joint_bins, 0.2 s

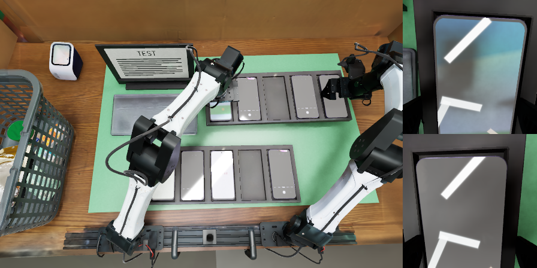R joints -29 131 114 -63 -12 -28, 450 -454 82, 27 8 -96, 0 -100 -8, 89. L joints -33 136 122 -59 -5 -36, 451 -37 77, 28 -9 -96, 1 -100 9, 90. Camera 66 32 791, 33 -1 -94, -3 -100 0

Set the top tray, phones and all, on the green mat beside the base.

128 129 124 133 128 128 212 128 129 125 132 128 128 214
